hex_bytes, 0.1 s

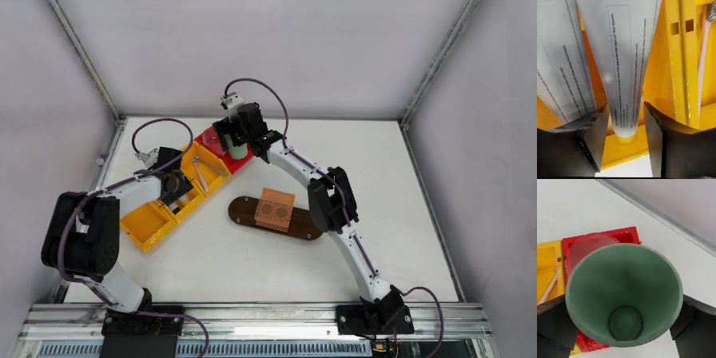R -110 745 680, -57 42 71, 78 0 63, 90. L -269 825 490, -21 83 52, 78 -18 60, 40. Camera 862, 2 83 55, 100 -3 0

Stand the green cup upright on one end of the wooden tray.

80080080080780480046B8008008008008008008F2
